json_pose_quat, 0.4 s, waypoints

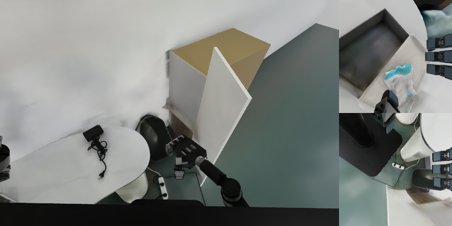R 349 -55 168, -30 -11 -95, -95 6 30, 114, tips -111 -40 144, -161 -173 131, -136 -196 130, -109 -214 123. L 177 953 130, 2 0 -100, -88 47 -2, 97, tips -111 48 142, -147 159 135, -120 178 135, -95 197 127. Base. Camera 42 0 956, 64 0 -77, 1 -100 2
{"right": {"position": [0.349, -0.055, 0.168], "rotation": [0.148, 0.682, -0.713, -0.066], "gripper": 0.114, "thumb": [-0.111, -0.040, 0.144], "index": [-0.161, -0.173, 0.131], "middle": [-0.136, -0.196, 0.130], "ring": [-0.109, -0.214, 0.123]}, "left": {"position": [0.177, 0.953, 0.130], "rotation": [0.007, -0.516, 0.856, -0.006], "gripper": 0.097, "thumb": [-0.111, 0.048, 0.142], "index": [-0.147, 0.159, 0.135], "middle": [-0.120, 0.178, 0.135], "ring": [-0.095, 0.197, 0.127]}, "base": [0.000, 0.000, 0.000]}

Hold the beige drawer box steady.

{"right": {"rotation": [0.146, 0.684, -0.711, -0.068], "thumb": [-0.112, -0.040, 0.144], "middle": [-0.137, -0.196, 0.130]}, "left": {"position": [0.178, 0.953, 0.152], "rotation": [0.009, -0.520, 0.854, -0.009], "gripper": 0.096, "thumb": [-0.110, 0.048, 0.142]}, "base": [0.000, 0.000, -0.001]}
